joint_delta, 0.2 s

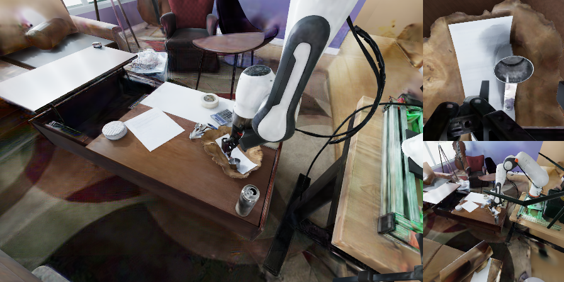R joints 12 57 1 -123 4 181 40, 461 106 118, -1 1 -100, 53 85 0, 70. Camera 317 521 665, 36 -55 -75, -81 -58 4

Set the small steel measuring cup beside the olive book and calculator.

R510511493511505505508500
